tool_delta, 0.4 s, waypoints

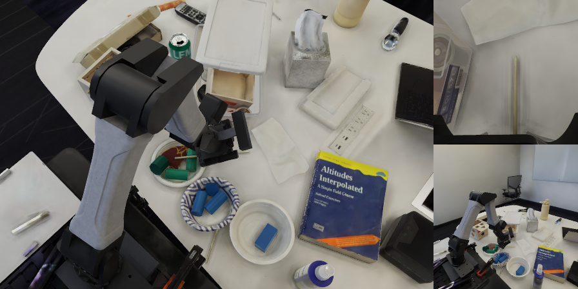R -13 808 393, 37 89 27, 20 21 -96, 51. Camera 836, 1 89 46, 100 -1 0

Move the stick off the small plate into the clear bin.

R500502500500500500498
